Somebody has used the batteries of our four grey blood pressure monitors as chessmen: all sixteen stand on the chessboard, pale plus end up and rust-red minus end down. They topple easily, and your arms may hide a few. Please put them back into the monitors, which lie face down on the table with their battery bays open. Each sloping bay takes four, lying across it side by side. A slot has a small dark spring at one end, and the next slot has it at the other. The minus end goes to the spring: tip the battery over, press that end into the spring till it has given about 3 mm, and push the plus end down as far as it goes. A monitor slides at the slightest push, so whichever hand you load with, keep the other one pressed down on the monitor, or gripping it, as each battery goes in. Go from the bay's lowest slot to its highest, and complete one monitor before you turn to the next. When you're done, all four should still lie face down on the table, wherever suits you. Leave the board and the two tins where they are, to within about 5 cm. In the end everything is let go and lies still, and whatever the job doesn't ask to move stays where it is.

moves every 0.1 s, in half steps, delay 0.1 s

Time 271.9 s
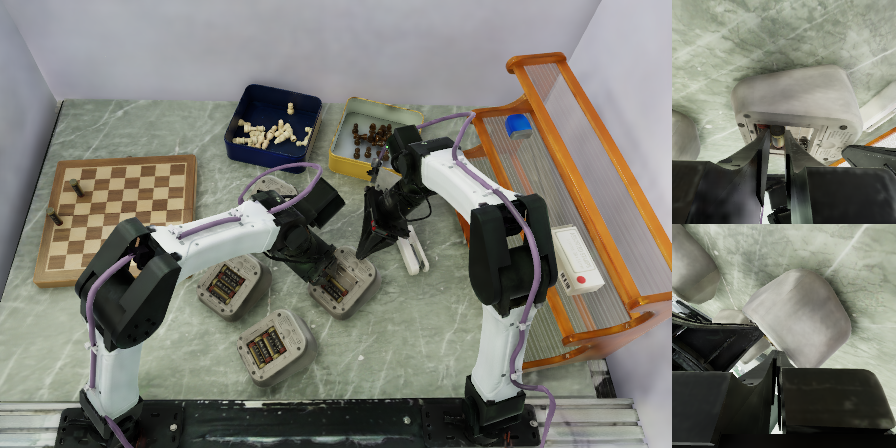C558 R522721374445582486583555499000 L507729364523596515567473569013

R600660533512496433500 L507534464484512494490
R600660533512496433500 L507532464485512496490
R600660533512496433500 L507530464486510497490
R600660533512496433500 L507530464486510497490
R600660533512496433500 L505530462486510497490
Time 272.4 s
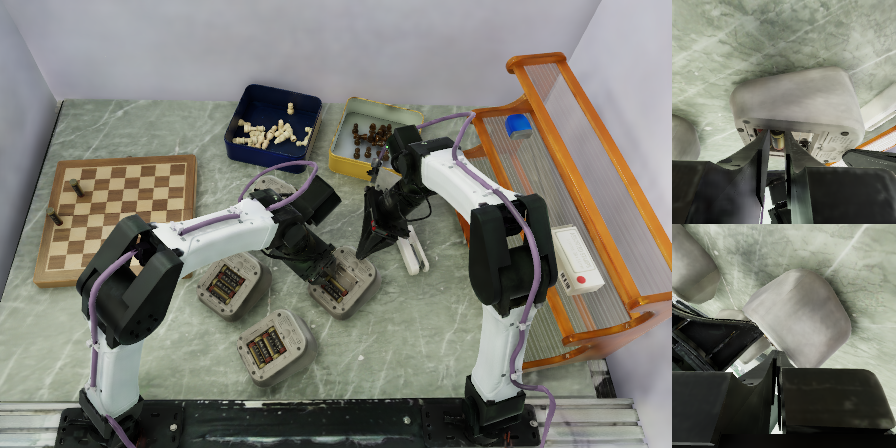C558 R522721374445582486583555499000 L508730365525596513567473569013

R600660533512496433500 L507530464486510497490
R600660533512496433500 L505514479494504499490
R600660533512496433500 L503498498500500500490
R600660533512496433500 L503498498500500500514
R600660533512496433500 L507498495499500498509
R600660533512496433500 L507498495499500498508
R600660533512496433500 L500502490
R600660533512496433500 L500502490
R600660533512496433500 L500502490
R600660533512496433500 L507460493503502491500
R600660533512496433500 L517416496510502479500
R600660533512496433500 L517414496510502479500
R600660533512496433500 L515414497510502479500
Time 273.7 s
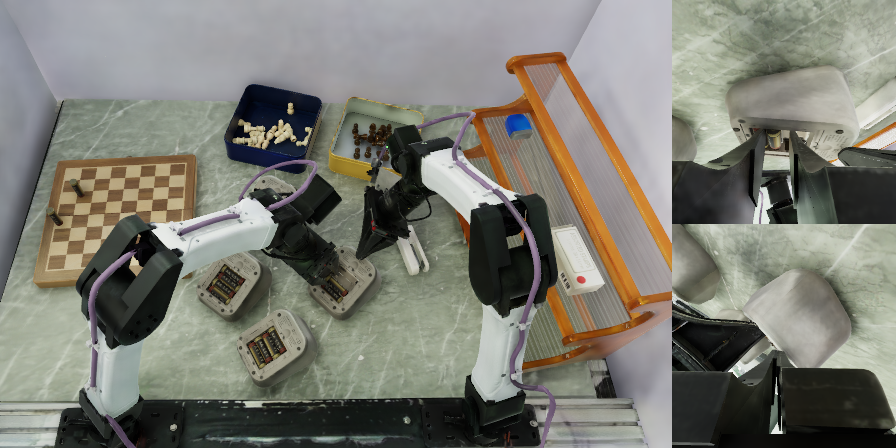C558 R522721374445582486583555499000 L508728365527595514566471569022

R600660533512496433500 L513436498507502483495
R600660533512496433500 L512460496503502486495
R600660533512496433500 L511482495499502491487
R600660533512496433500 L510494493495502493490
R600660533512496433500 L509514492493502497493
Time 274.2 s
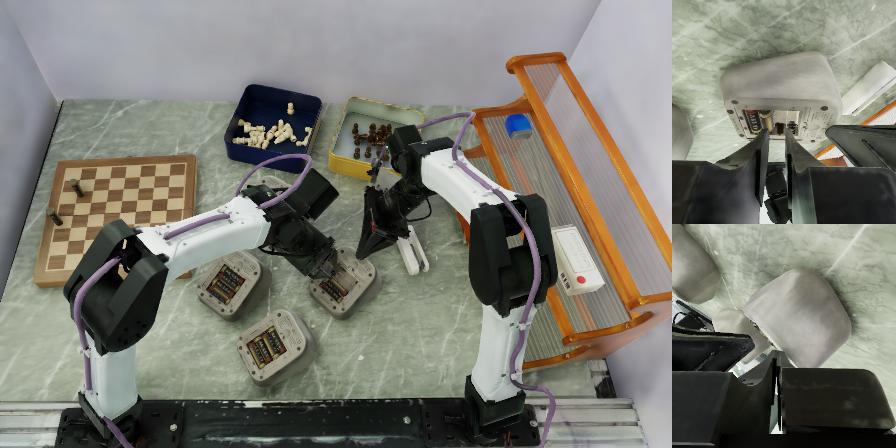C558 R522721374445582486583555499000 L508723365530594517565467568011

R600660533512496433500 L506534491488502501500
R600660533512496433500 L505546489488500504500
R600660533512496433500 L505546489486500505500
R600660533512496433500 L498544501495498506500
R600660533512496433500 L491560511498496511500
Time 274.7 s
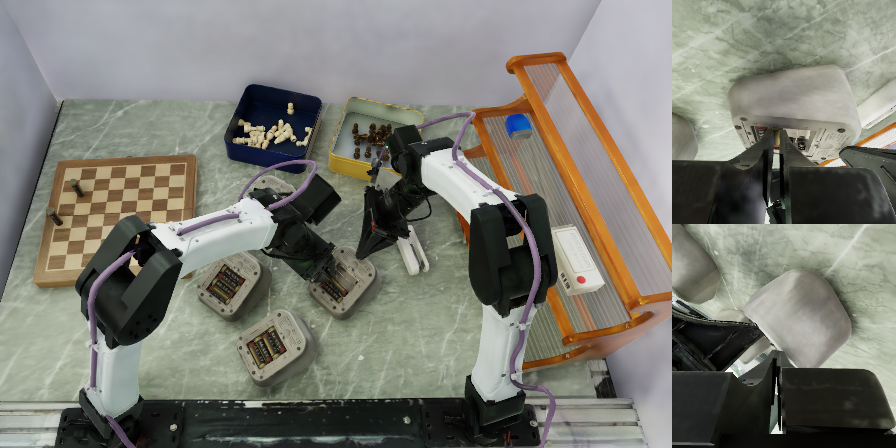C558 R522721374445582486583555499000 L508729365526596512566473570006

R600660533512496433500 L491558511500496510500
R600660533512496433500 L491558508500496510500
R600660533512496433500 L491558508501496509500
R600660533512496433500 L491558508501496509500
R600660533512496433500 L491558508501496509500
R600660533512496433500 L491558508498496508500
R600660533512496433500 L491558508500496510500
R600660533512496433500 L491558508501496509500
R600660533512494433500 L489512498499498506500
R600660533512494433500 L485468486498502504500
R600660533512496433500 L471434503506506498500
R602662532512496433500 L455398523517512493500
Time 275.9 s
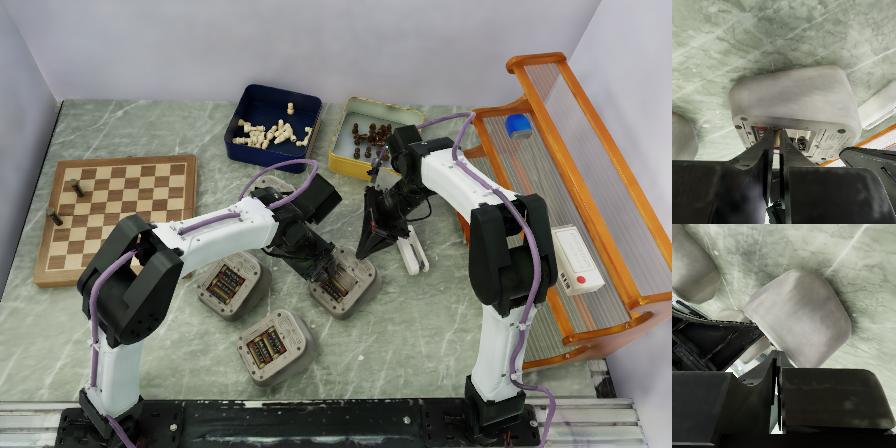C558 R522721374445582486583555499000 L507729364524596511567475570006

R602662532511496434500 L429388573537518487524
R600660533512496433500 L410384623556520479524
R600660533512494433500 L384404646568522482518
R602662532512494433500 L370434643574526490500
R602662532512496433500 L362454624578530504500
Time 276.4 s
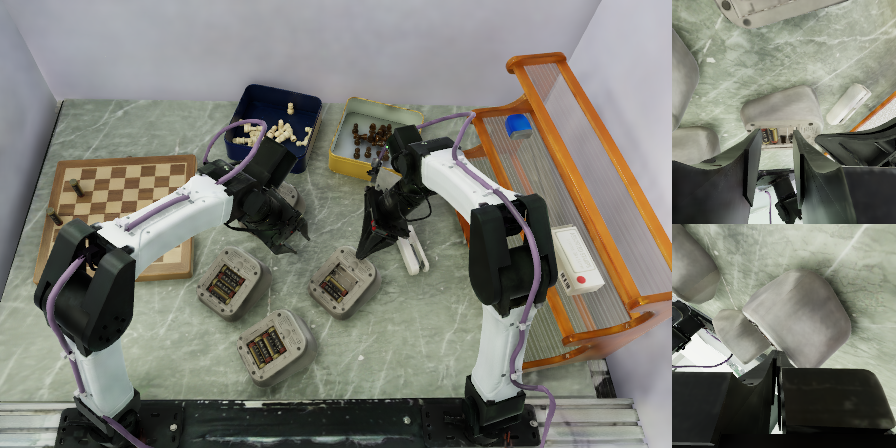C558 R522721374445582486583555499000 L487716381529591530569458559029

R602662532511496434500 L360452618586532511500
R600660533512494433500 L352440612592532521500
R602660534512494433500 L345430610598530529500
R602662532511496434500 L335424599599526541500
R602662532512496433500 L330424588598522551500
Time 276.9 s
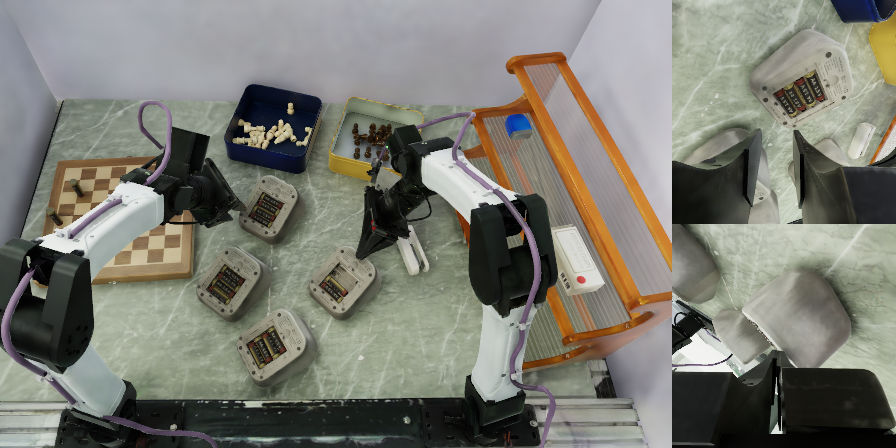C558 R522721374445582486583555499000 L460716396524579556579451536029

R602662532512496433500 L325426570591514561500
R602662532512496433500 L320422559587508566500
R602660534512494433500 L318422543579500572500
R602660534512494433500 L316422530573496574500
R600660533512494433500 L320428510561488570500
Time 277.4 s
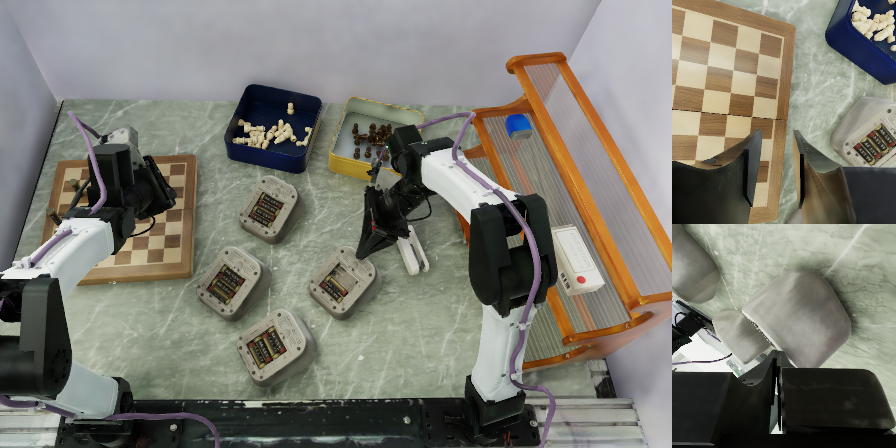C558 R522721374445582486583555499000 L425715402503558581594470518029

R602662532512496433500 L322434496551484567500
R602662532511496434500 L332448478539476553500
R602662532512496433500 L341462464528472541500
R600660533512494433500 L354450467529470531500
R600660533512494433500 L364432475533470526500
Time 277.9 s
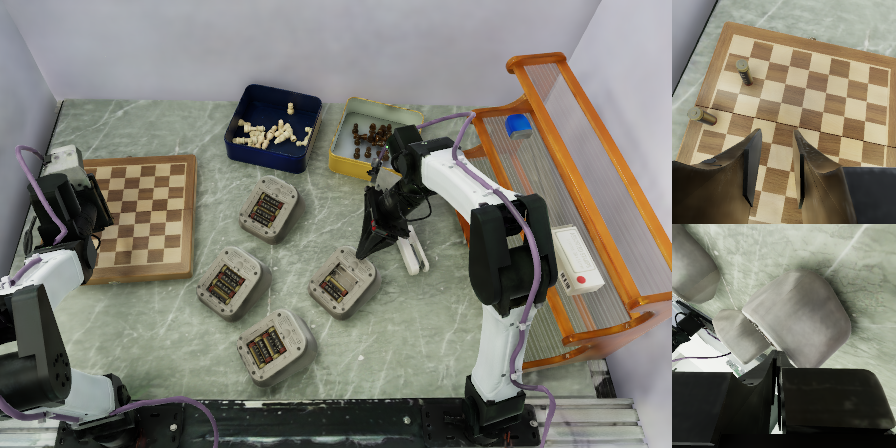C558 R522721374445582486583555499000 L393717396474546585595495531029

R602660534512494433500 L394442491531478520500
R602662532511496434500 L423466497523484516500
R602662532511496434500 L458492502515494511500
R602662532511494434500 L479514505507498507500
R602662532512494433500 L489502505507500507500
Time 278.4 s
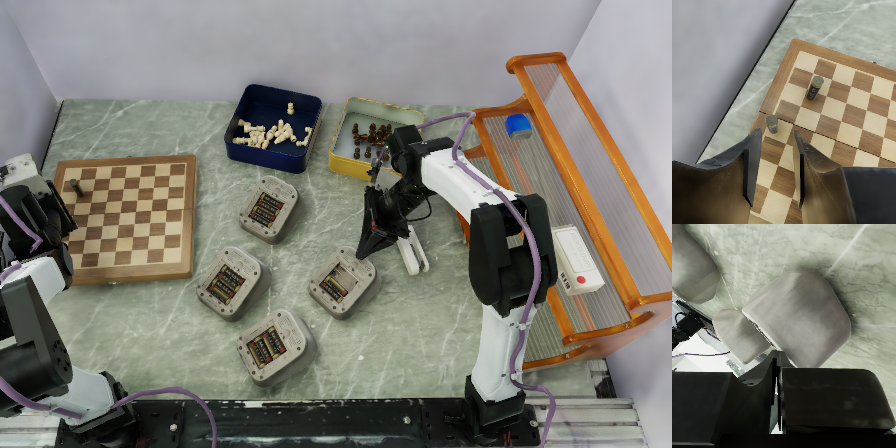C558 R522721374445582486583555499000 L377718392460541582590499544029

R602662532511496434500 L490484507513502508500
R602662532511496434500 L488468508517502510500
R602662532512494433500 L490466510517502510500
R602662532511496434500 L490468507514502510500
R602662532511496434500 L490470507514502510500
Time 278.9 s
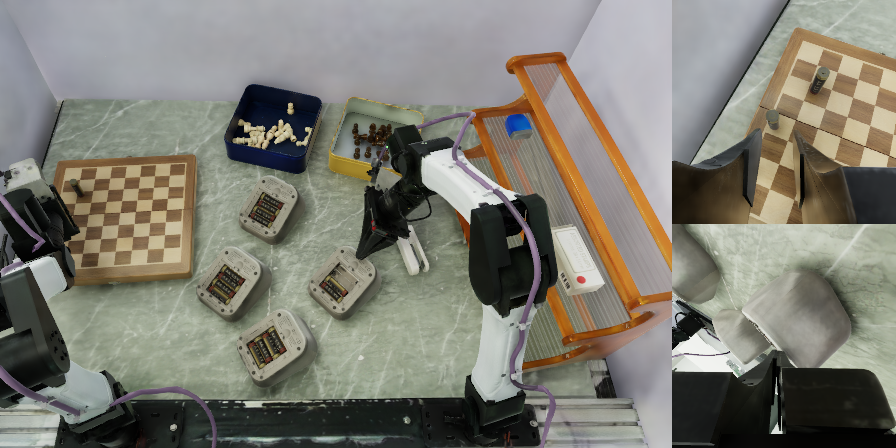C558 R522721374445582486583555499000 L377719392459541582589499545029

R602662532512496433500 L492472506513502508500
R602662532511496434500 L495472506512502506500
R600662533512494433500 L496474508511502505500
R600660533512494433500 L500478507508502504500
R602662532511496434500 L502484506506502501500
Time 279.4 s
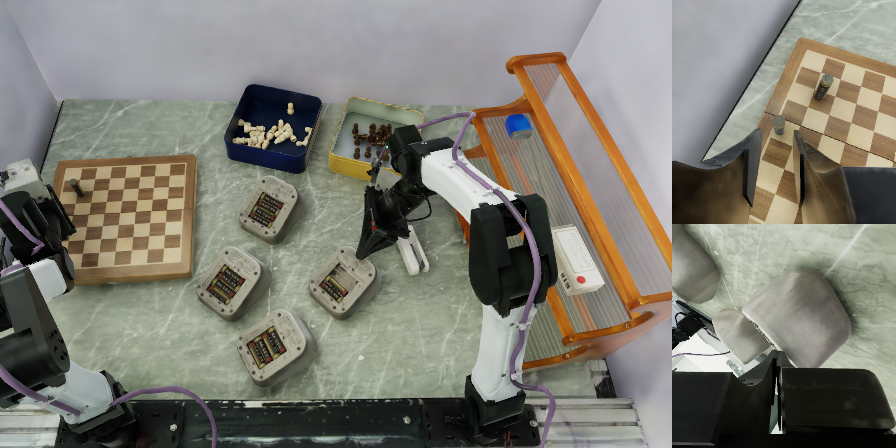C558 R522721374445582486583555499000 L375717393458537583589500545029

R602662532512496433500 L504490502
R602662532511496434500 L504496502
R600662533512494433500
R600660533512494433500 L503502501
R602662532512494433500
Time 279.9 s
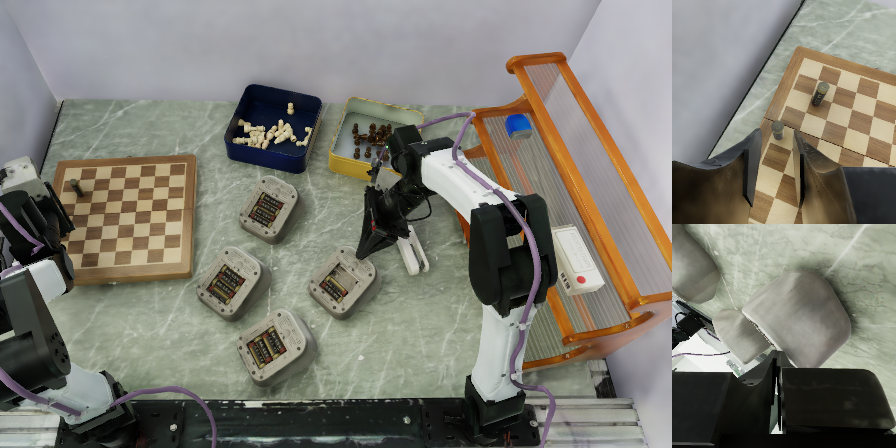C558 R522721374445582486583555499000 L375715393458534584590500545029

R602662532511496434500
R602662532511496434500
R602662532512496433500
R602662532512494433500
R600662533512494433500
R600660533512494433500
R602662532512496433500
R602662532511496434500
R602662532511496434500
R600660533512494433500
R602662532512496433500
